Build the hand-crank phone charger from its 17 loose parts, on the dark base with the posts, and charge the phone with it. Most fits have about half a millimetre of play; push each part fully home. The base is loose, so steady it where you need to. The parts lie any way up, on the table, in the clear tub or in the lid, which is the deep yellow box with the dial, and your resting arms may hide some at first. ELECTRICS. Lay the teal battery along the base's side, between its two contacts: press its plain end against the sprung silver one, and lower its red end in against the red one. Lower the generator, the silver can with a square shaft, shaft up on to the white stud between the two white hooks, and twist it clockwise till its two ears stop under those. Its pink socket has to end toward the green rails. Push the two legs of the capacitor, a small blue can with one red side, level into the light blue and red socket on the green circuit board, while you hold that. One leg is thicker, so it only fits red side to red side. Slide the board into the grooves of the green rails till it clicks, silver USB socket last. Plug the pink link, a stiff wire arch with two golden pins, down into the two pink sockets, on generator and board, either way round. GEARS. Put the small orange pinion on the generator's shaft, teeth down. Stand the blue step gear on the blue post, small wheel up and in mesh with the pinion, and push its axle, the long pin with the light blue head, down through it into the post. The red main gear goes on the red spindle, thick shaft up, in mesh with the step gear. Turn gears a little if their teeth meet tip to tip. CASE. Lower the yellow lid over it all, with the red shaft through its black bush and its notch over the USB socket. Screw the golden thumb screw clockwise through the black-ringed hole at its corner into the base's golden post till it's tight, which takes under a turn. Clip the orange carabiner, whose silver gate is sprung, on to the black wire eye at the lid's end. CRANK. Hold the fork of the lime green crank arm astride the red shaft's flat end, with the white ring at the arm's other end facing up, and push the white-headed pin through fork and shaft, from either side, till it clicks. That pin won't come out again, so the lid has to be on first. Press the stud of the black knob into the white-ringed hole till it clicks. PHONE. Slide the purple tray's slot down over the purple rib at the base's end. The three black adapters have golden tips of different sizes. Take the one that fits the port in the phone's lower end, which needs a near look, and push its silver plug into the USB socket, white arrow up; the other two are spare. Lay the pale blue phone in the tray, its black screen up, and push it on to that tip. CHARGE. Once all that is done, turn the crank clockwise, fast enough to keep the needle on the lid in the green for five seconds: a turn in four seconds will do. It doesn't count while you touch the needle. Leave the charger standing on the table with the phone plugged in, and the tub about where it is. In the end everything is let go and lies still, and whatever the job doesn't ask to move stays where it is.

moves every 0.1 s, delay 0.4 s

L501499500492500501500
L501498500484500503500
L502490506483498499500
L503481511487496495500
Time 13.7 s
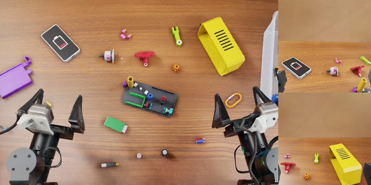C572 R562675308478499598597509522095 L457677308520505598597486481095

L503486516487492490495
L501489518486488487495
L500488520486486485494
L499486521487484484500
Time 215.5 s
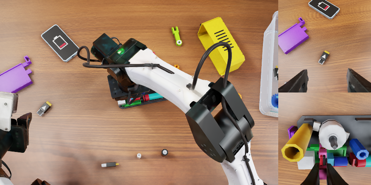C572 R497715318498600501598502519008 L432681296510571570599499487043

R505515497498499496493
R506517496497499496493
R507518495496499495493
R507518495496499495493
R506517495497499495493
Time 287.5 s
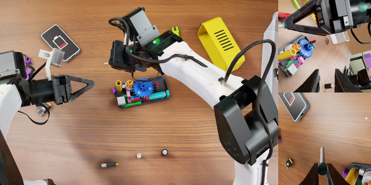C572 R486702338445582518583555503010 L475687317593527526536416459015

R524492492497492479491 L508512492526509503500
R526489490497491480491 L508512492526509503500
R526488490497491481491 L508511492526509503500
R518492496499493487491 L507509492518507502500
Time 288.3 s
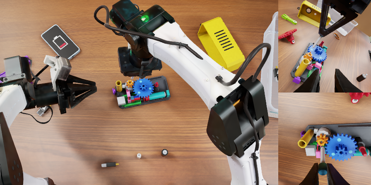C572 R502696327486599498598514513010 L476693317594523525534452419015

R505509502501498496491 L506505495514505501500
R504512502501499497491 L505504496513505501500
R505515499499500497491 L505502497511504501500
R506514498499500497491 L504501498511504500500
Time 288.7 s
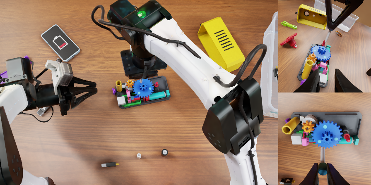C572 R506694324498600493598503520010 L476695317594522525531467411015

R505511498 L504499498508503500500
R506507497 L504502499513504501500
R505504498 L505504499517506501500
R505503498 L505504498516506501500
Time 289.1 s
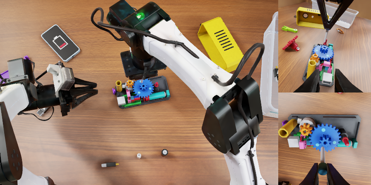C572 R507696325499600495598502521010 L476696317595521524529479406015

R504503499 L505501498512504501500
R504503498 L505498498508503500500
R504502499 L505497497504502499500
R503501499 L505497497503502499500
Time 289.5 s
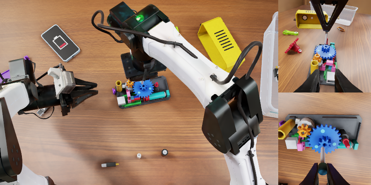C572 R507698325500600494598502521010 L476698318595520524526491404015

L505498497
L504498497
L502499497
L501499497
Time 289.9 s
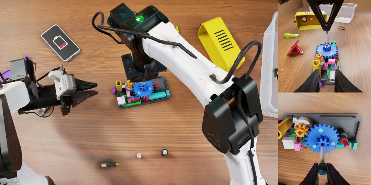C572 R508698324501600494598500521010 L476698318595520523524498403015

L501500498
L501500498
L501500498
hold
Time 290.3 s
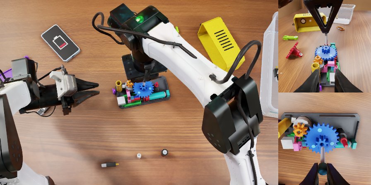C572 R508699324502600494598500521010 L477698318596518522523499403015

hold
hold
hold
hold
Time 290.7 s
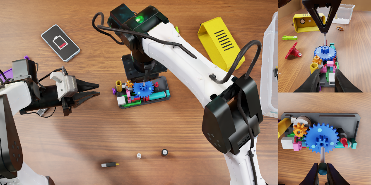C572 R508699324502600494598500521010 L478698317596518522523499403015

hold
hold
hold
hold
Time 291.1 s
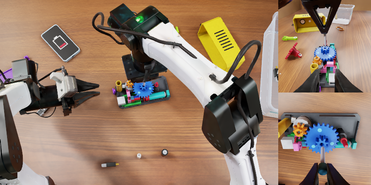C572 R508699324502600494598500521010 L478698317596518522523500403015

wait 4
R499500500
R499502500500501501491
R499503500
R499503499500502500491
R499504499
R499504500
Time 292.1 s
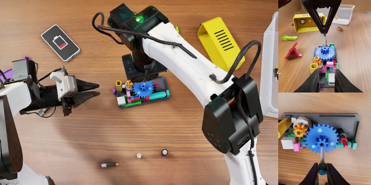C572 R508699324501600494598500521010 L478698317596518522523499403015

R499504500
R499505500
R500507499
R500508499
